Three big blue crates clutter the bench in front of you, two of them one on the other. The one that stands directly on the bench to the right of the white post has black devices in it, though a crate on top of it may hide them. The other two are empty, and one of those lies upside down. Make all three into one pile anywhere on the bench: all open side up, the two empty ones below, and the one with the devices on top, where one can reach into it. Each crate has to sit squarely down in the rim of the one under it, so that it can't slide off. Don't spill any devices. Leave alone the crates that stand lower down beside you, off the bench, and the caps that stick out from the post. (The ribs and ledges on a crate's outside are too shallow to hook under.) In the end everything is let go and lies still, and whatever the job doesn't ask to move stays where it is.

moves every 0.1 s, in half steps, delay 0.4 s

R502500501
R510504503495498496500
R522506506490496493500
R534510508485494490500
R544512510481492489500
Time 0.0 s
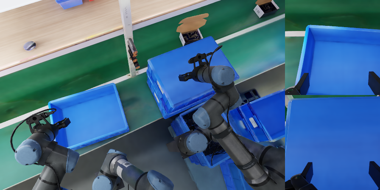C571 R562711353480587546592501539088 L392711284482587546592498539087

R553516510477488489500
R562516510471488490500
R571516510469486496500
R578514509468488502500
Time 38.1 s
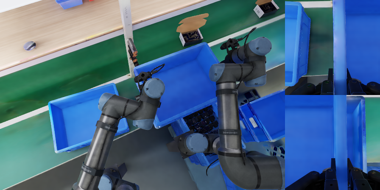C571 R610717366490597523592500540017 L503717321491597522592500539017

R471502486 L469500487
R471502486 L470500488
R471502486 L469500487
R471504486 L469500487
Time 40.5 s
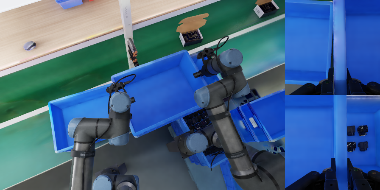C571 R579717353490597523592500540017 L472717308491597523592500539017

R471504486 L469502485
R471502486 L471500486
R471504486 L471500486
R471504486 L471500486
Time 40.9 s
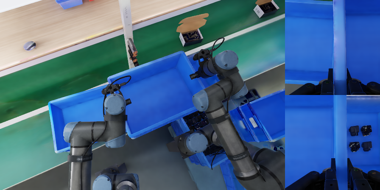C571 R574717351490597523592500540017 L467717306491597523592500539017

R471504486 L471502486
R477504489 L477502489
R477504489 L477500489
R475504488 L475500488
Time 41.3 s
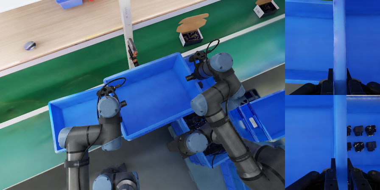C571 R568717348490597523592500539017 L462717304491597523592500539017

R471502486 L469500485
R473504487 L471502486
R473504487 L471502486
R473504487 L471502486
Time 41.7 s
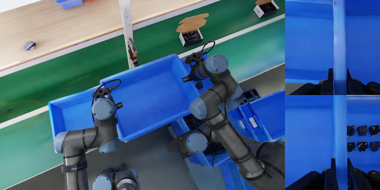C571 R564717346490597523592500539017 L457717302491597523592500539017

R471502486 L469500485
R477502489 L475500488
R477502489 L477502489
R476502490 L475502488
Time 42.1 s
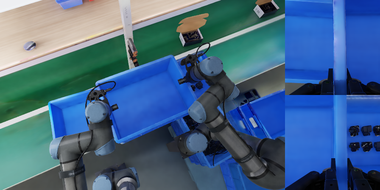C571 R558717344490597523592500540017 L452717300491597523592500539017

R472502489 L471502486
R472502489 L471500486
R473502487 L471502486
R471502486 L469502485
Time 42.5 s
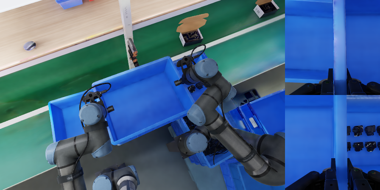C571 R553717342490597523592500540017 L447717298491597523592500539017

R470502488 L469502485
R476502490 L475500488
R478502491 L477500489
R477502489 L475502488
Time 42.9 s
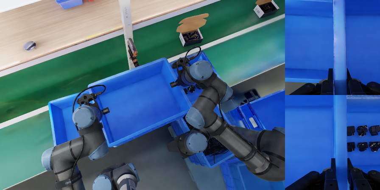C571 R548717339490597523592500540017 L441718295491597523592500539017

R472502489 L470502488
R472502489 L470502488
R472502489 L470502488
R470502488 L469502485
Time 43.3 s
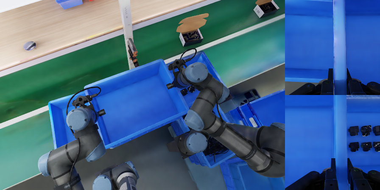C571 R543717337490597523592500540017 L436717293491597523592500539017

R470502488 L469502485
R478502491 L475500488
R478502491 L477500489
R476502490 L475500488
